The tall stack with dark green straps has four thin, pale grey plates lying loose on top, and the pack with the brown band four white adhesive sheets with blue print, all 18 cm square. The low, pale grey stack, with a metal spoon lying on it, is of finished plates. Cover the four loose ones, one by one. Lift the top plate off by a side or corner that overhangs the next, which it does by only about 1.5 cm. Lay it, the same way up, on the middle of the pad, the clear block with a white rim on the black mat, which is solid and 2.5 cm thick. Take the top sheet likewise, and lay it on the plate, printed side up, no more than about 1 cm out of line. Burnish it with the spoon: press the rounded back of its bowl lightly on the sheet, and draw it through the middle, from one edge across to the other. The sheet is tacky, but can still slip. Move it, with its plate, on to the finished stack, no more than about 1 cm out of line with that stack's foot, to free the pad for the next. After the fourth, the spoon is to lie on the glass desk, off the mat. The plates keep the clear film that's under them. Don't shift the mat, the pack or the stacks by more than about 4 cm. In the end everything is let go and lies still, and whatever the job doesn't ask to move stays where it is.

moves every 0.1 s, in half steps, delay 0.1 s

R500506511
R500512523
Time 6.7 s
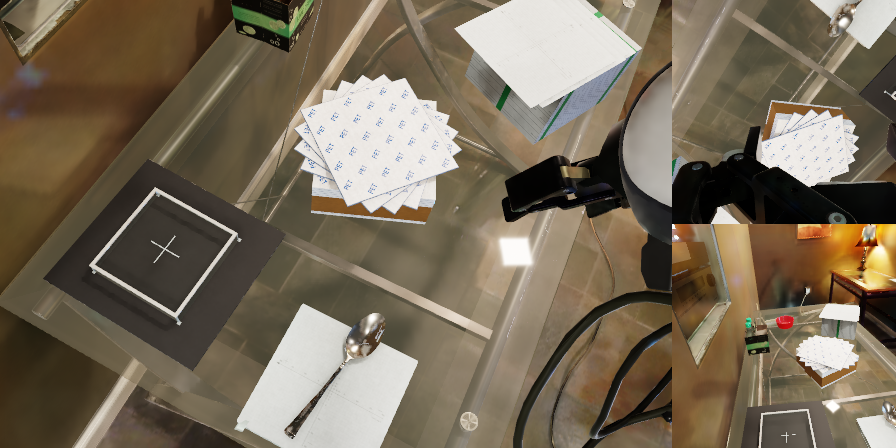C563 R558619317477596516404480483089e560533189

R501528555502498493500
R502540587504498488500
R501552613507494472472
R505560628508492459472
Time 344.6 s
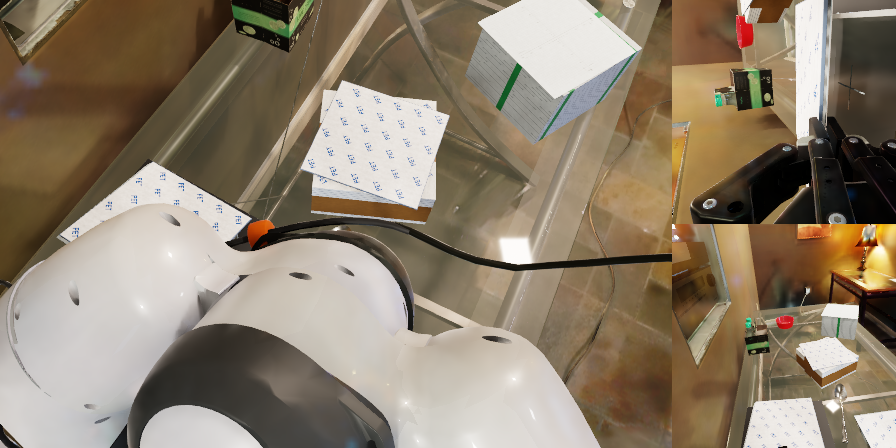C563 R441674324547530583485596474006e501580272

R508496499
R504502499
R499506498
R497506499
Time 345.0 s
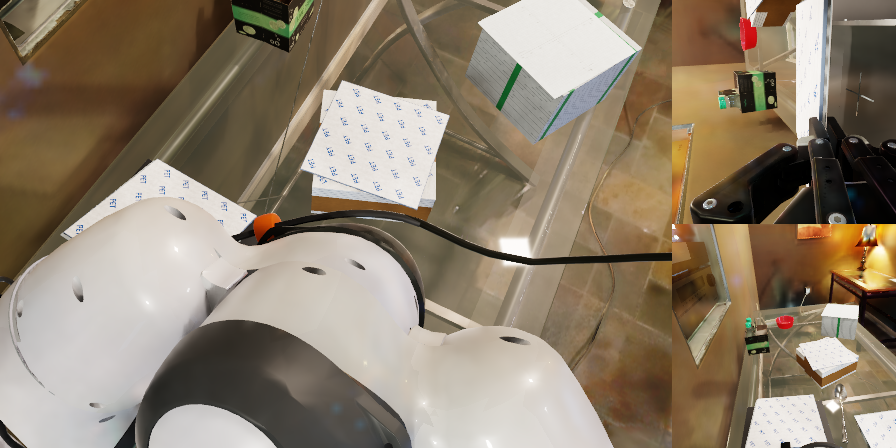C563 R443672323547529583486596474006e503578272

R496504500
R496504500
R496504500
R496504501
R496504501
R496504501
R496504501
R496504501
R496506501
R498506501
R497506499
R497506499
R497504499
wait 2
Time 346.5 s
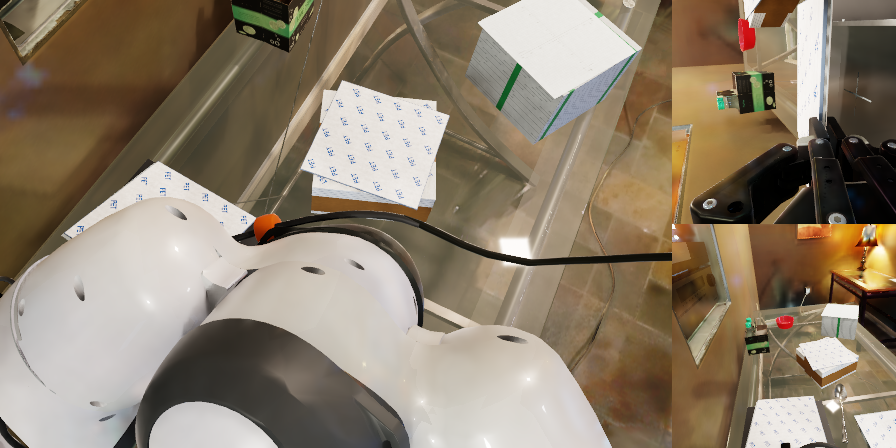C563 R443673323548530583486595474006e502579273

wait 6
R508492497
R513484495
R544480481
R575476468
R620478451502504499493
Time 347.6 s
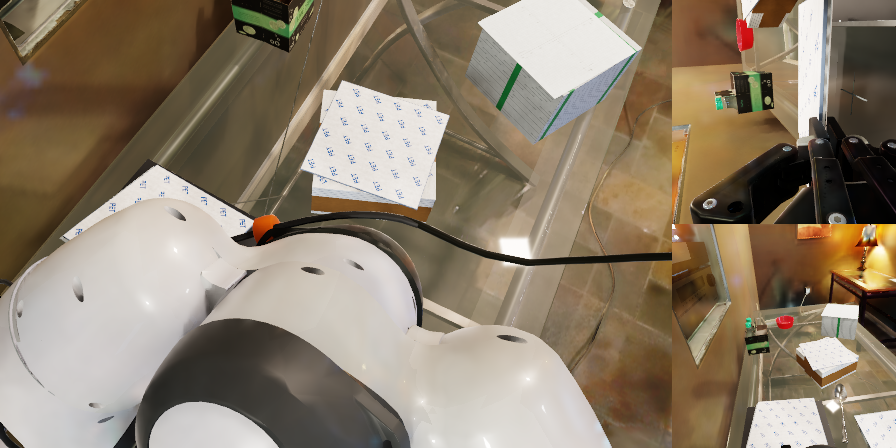C563 R443673322548531582485595473006e503578273

R655478440504508499493
R661478440506524498493
R656476442508538497493
R624476454508554497493
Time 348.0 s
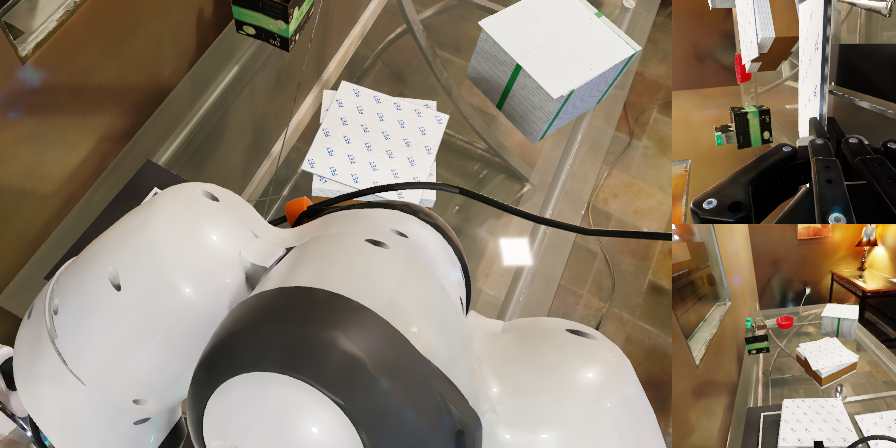C563 R461674313555532577483595473006e509573274

R596476465506562498493
R571480472504568499493
R556488479503572497493
R549498482503576497493
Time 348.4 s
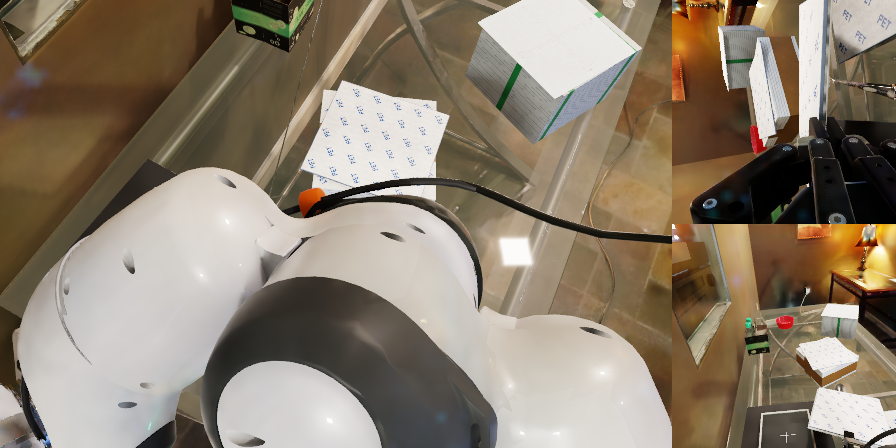C563 R476671307576530558476595481006e510573275

R542504482502578495493
R537506480500578496493
R530506478500578494493
R528502477500578494493
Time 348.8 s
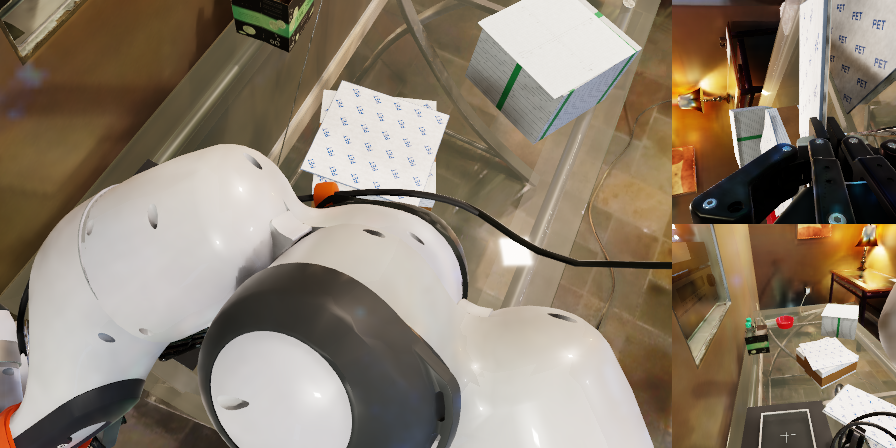C563 R482671305592530526471595492006e510580278

R526500478502580493493
R524500478500576494493
R525500480500574494493
R523500483500566494493
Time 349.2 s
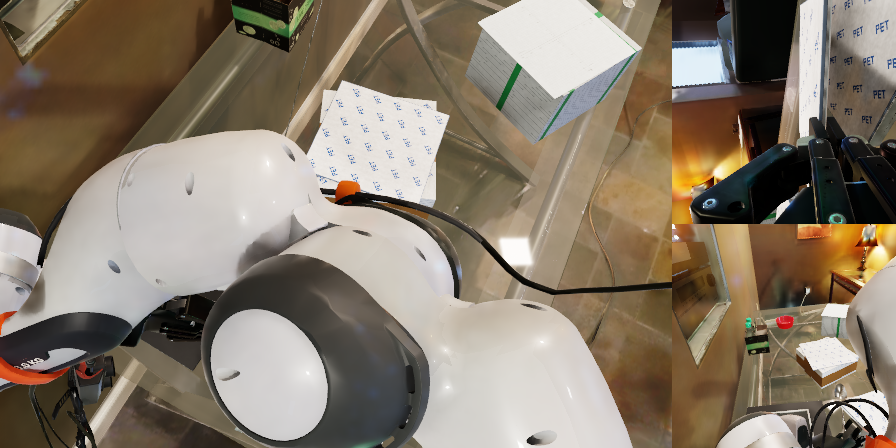C563 R486671302595530490471596503006e510587282

R523500483500560494493
R524504485498548494493
R525508482498538494493
R524520485498524494493e515516512
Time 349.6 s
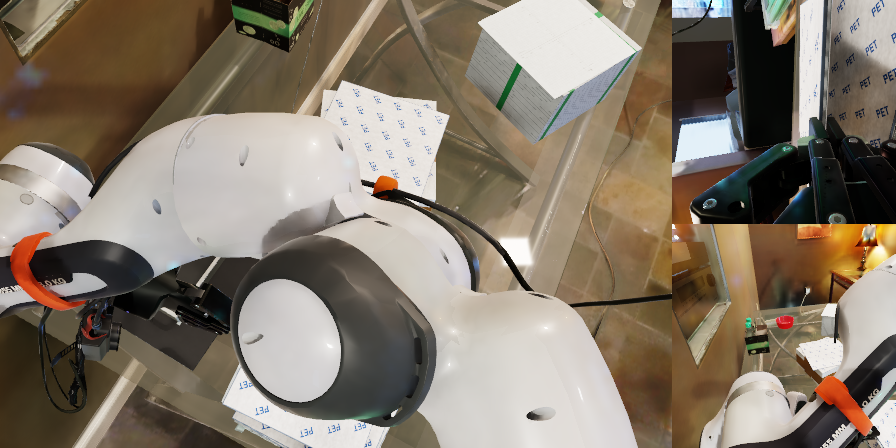C563 R489673300588530462473596511006e514592285

R522534485500512494493e507516508
R515536488500506494493
R508532488
R505520492
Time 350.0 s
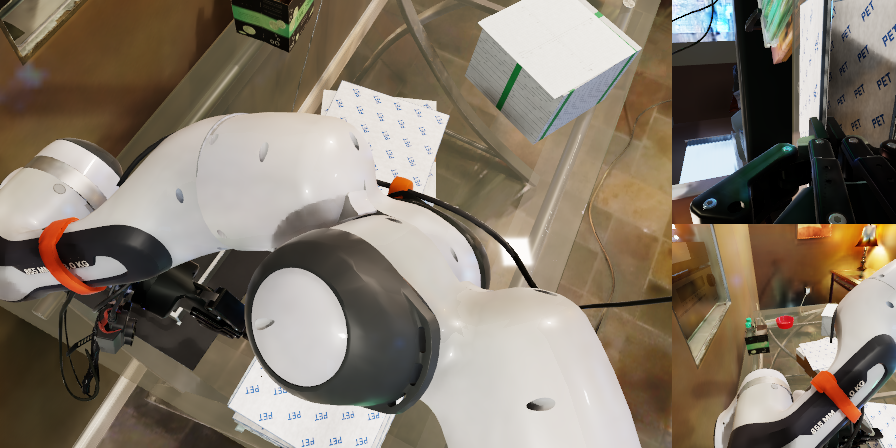C563 R492677299586528457475596512006e516594287

R504510494
R502504499
hold
hold
